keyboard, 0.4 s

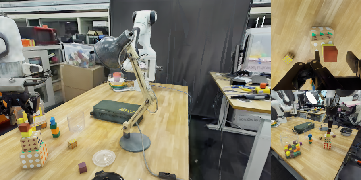R -403 289 508, -1 100 0, -99 -1 -15, 52. Camera 479, 0 31 95, 100 -2 0

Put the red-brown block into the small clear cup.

> f3 s1 x1
